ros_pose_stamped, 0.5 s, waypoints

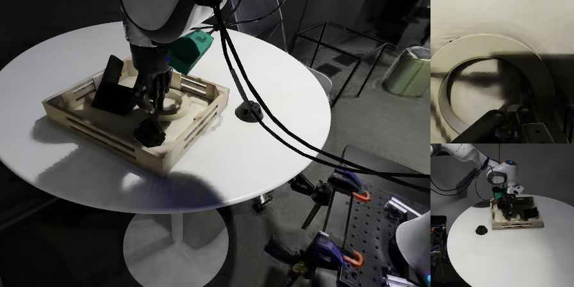R 641 65 18, 0 0 -100, -18 98 0, 20. Camera 323 432 382, 29 -67 -69, -87 -48 10
pose: {position: {x: 0.6411, y: 0.0654, z: 0.0184}, orientation: {x: 0.090, y: -0.996, z: 0.002, w: 0.000}}
gripper: {position: 0.0201}

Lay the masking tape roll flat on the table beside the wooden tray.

pose: {position: {x: 0.6366, y: 0.0563, z: 0.1047}, orientation: {x: 0.092, y: -0.996, z: 0.001, w: 0.002}}
gripper: {position: 0.0002}
